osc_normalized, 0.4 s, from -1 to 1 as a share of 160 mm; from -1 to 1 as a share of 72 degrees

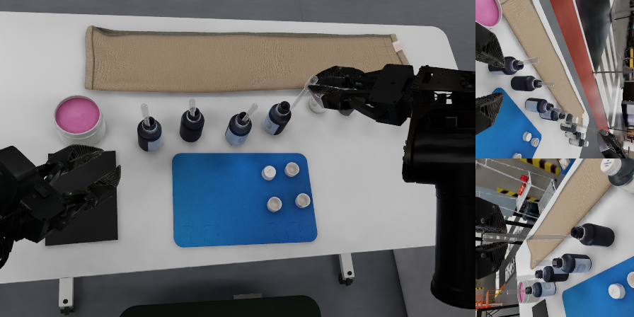R 529 -73 245, 48 64 -61, -84 53 -11, 11. L 405 277 192, 62 -63 -47, -71 -71 0, 35. Camera 147 209 855, 36 -20 -91, -8 -98 18

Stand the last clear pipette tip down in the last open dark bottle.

[0.103, -0.039, -0.033, 0.074, 0.028, -0.059, 1.00, 0.000, 0.000, 0.000, 0.000, 0.000, 0.000, 0.24]
